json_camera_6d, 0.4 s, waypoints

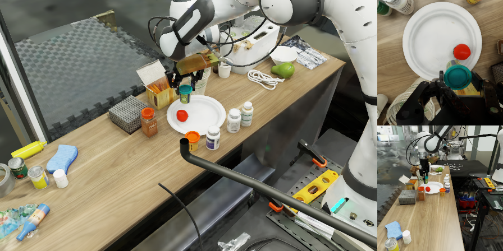R -12 -127 1263, 1 72 70, -91 30 -29, 50. Camera 912, 0 -71 -70
{"arm": {"position": [-0.012, -0.127, 1.263], "rotation": [0.417, 0.631, -0.655, -0.909, 0.296, -0.294], "gripper": 0.050}}

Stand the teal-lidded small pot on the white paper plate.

{"arm": {"position": [-0.016, -0.128, 1.278], "rotation": [0.385, 0.648, -0.657, -0.923, 0.276, -0.268], "gripper": 0.010}}
